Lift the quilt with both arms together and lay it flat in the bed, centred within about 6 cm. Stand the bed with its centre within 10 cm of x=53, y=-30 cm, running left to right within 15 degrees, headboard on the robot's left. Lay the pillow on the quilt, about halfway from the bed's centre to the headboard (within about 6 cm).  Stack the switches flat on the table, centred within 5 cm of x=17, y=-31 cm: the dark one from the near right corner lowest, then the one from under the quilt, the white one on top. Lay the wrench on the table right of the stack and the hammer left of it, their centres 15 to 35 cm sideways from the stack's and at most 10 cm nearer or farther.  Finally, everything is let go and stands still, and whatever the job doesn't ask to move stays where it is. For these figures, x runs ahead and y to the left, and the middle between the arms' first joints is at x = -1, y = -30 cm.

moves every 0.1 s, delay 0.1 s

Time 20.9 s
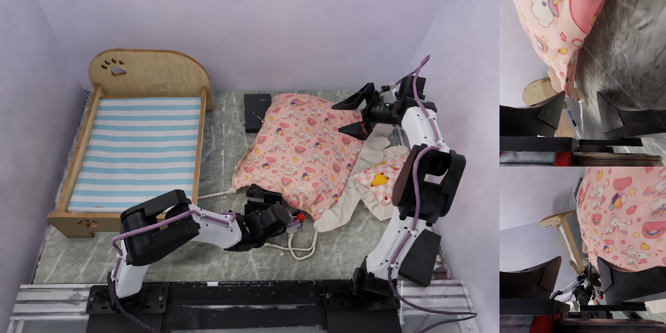C559 R570695405432551553540586468076 L511732359522554582500584445069

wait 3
L504499507
L506499515
L509499523
L513496529499501498500
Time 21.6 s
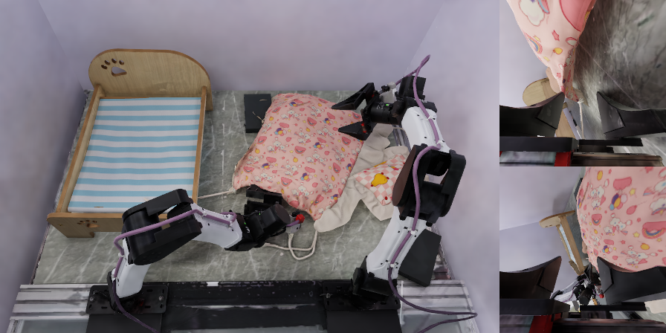C559 R570695405432551553540586468076 L511734360520554581497583445069

L517494530499502496500
L518494528499503496500
L519494527499503496500
L520494527499504496500
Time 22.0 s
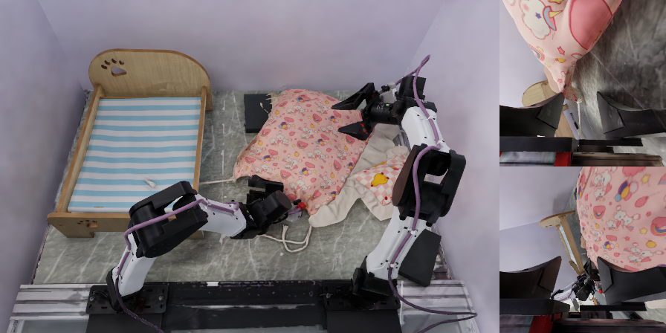C559 R570695405432551553540586468076 L512734368519555582498583445069

L517494520499504497500
L513495513499503497500
L510495505499503497460
L510495503499503497460
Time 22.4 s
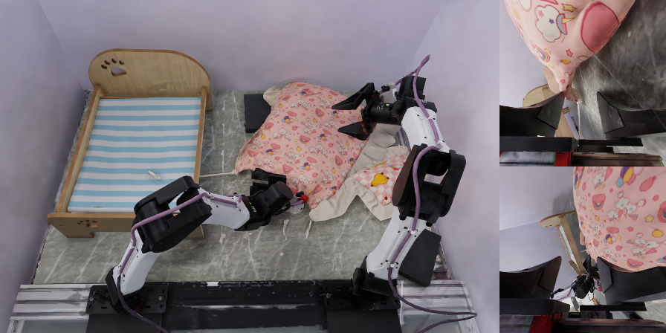C559 R570695405432551553540586468076 L515734374520554581498583445063

L509496503499502497460
L508496503499502498469
L507496503500501498474
L504497502500501499490
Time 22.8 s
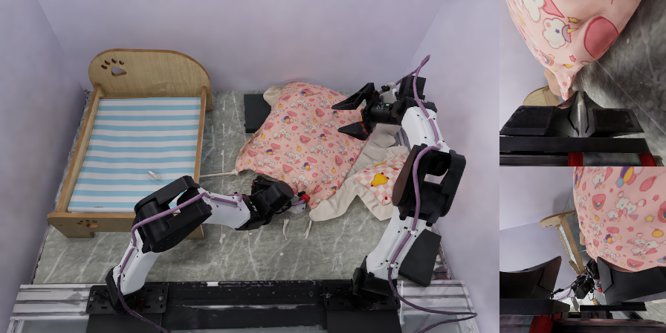C559 R570695405432551553540586468076 L517733374523555581499583444005

hold
hold
hold
R500507501 L495499493502495500500
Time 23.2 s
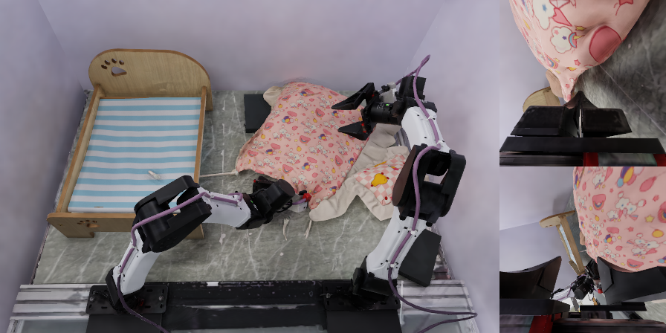C559 R570695405432551553540586468076 L518733374524555580499583444000

R500515503 L491498486504491499500
R501523505 L487496481506487499500
R501532505498499501500 L483496476507485499500
R501540504496499502500 L481497474507484499500
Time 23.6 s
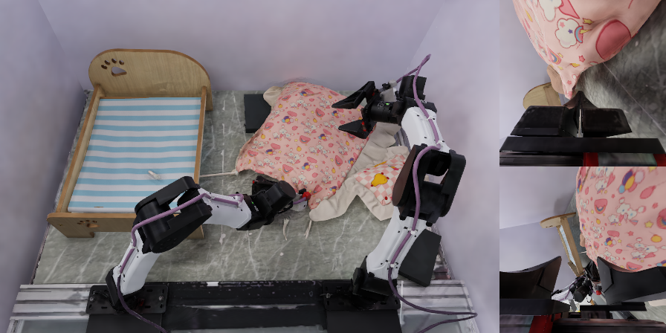C559 R570695407432549555541587472076 L516732373519552584504585447000

R500546505494499502500 L478498475507483500500
R500545502493499502500 L480497483505486500500
R500545501493499502500 L480497486504486500500
R500542500493499502500 L481497488503487500500
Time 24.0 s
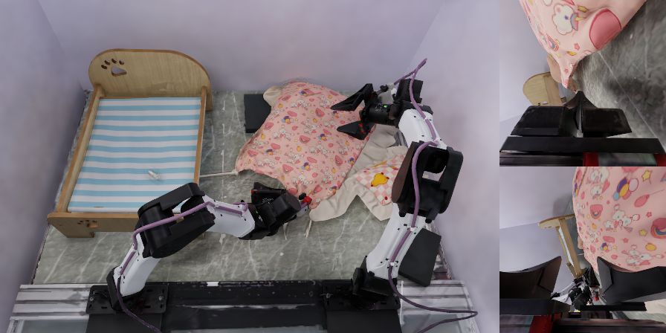C559 R571700409432549555540587473076 L513731368510548587510587452000

R500541501494499502500 L483497488503487500500
R499538500494499502500 L489495490502490500500
R499538498494499501500 L493494491503491499500
R499536497494499501500 L494495492503492500500
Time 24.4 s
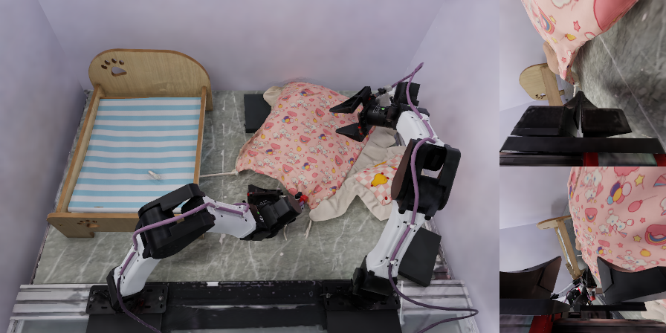C559 R571703410432548555540588473076 L509731367501547588514587453000

R499536498494499501500 L493497492503492500500
R500538498493499502500 L492498491502492501500
R499540497493499502500 L492498492502492501500
R499538496493499502500 L493498492502493501500
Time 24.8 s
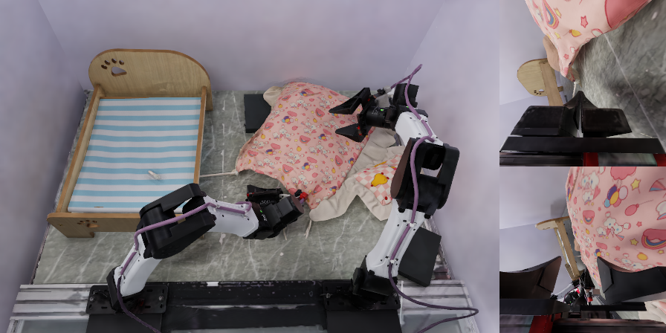C559 R571706411432548555540588474076 L508731366496547588517587454000

R499534496493499501500 L494497493503495501500
R499530495493499501500 L495498493503496501500
R499529495493499501500 L496498493503497502500
R499528495494499501500 L497498493503498502500
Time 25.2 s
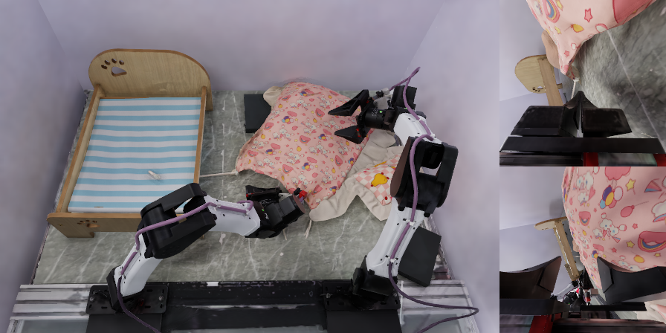C559 R571708411431548555540588473076 L507731366493547588519587455000

R499528495494499501500 L498497494502498502500
R499525495494499501500 L499497495
R499518495495499501500 L499498497
R499507497 L499498500
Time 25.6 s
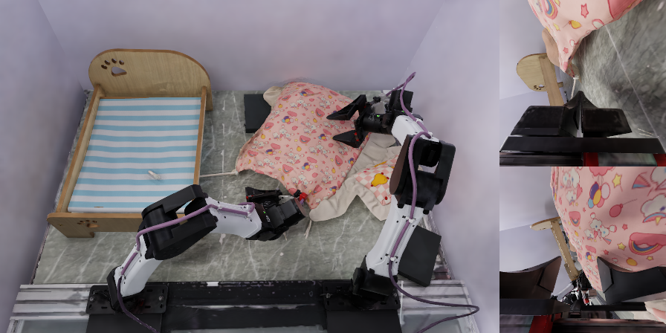C559 R571713411430549552539587470076 L507731364492546588519588456000

R500505498 L499499500
R500504498
R500504498
R500504498
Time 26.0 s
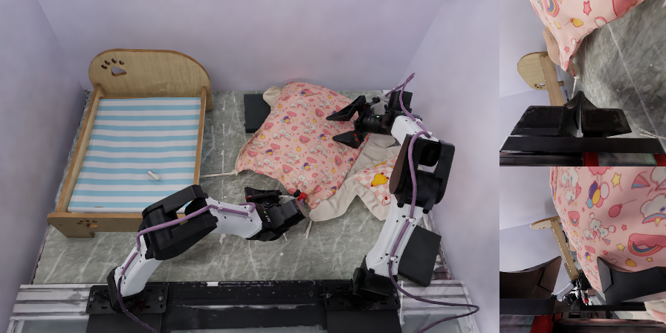C559 R571714410430549552539587470076 L507730364490545589519588457000

R500504498
R500503498
R501503498
R501503499
R500503499
R500502499
hold
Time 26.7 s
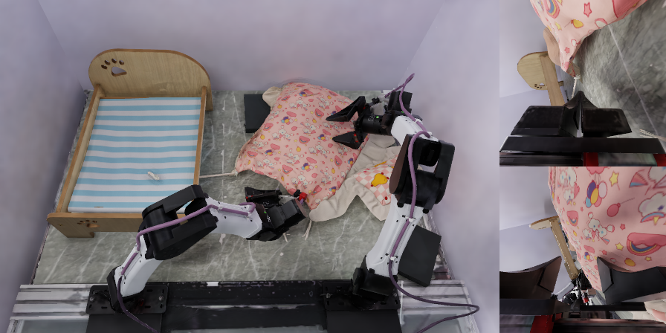C559 R571714410430549551539587469076 L507730364490545589519588457000

hold
hold
R501494501 L504499502499507500540
R501486501 L507497504497514500540
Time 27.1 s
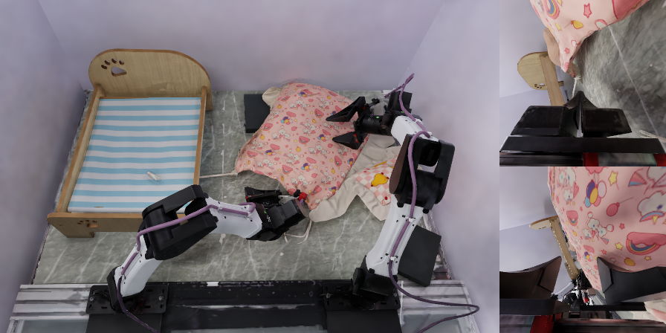C559 R571714410430550551539587469076 L507730364491545589518588457004

R501479501 L509497505496520500540
R501473502 L509493505495522499540
R501472504503500499500 L512487506497519497540
R501468506506500499500 L512484508498516495530
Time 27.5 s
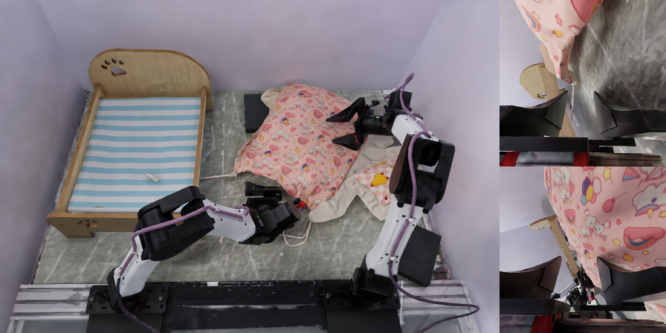C559 R570714408430552548538585464076 L508733363503550587507586450066

R501465508508500499500 L509486508498514495510
R502462509509500499500 L506490506497514497500
R502460510510500499500 L504491506498513497500
R502460511511500498500 L504490505498511497500
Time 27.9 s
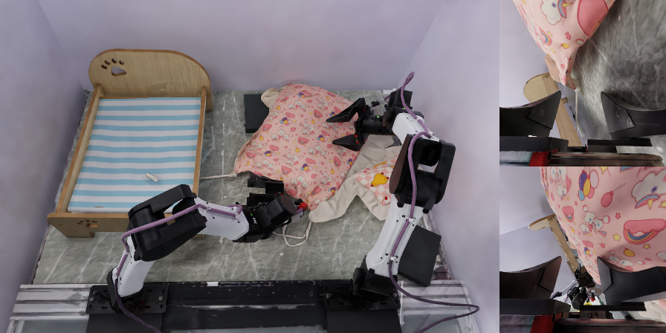C559 R570713407429554546538584461076 L511731365514552584502585447086

R501462510511500498500 L505489505498513497500
R501464510511500498500 L507488505497517497500
R502464510511500499500 L506488505498516497500
R502464511512500499500 L504488505499512496500
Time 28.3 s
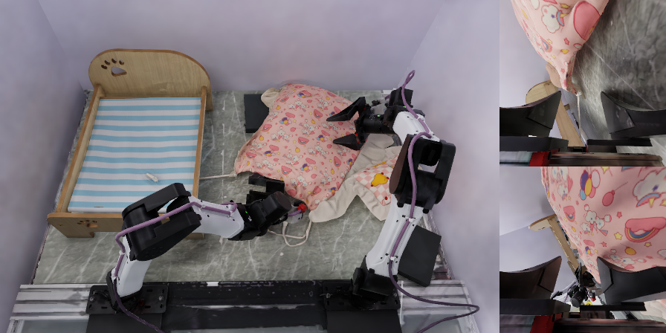C559 R570713407430554546538583460076 L512731366522555580496583444086

R502463511512500499500 L505489503500508496500
R501466510511499499500 L503491502500505496500
R500472507509499499500 L500492501500503496500
R499482504506499500500 L499491502501502496500
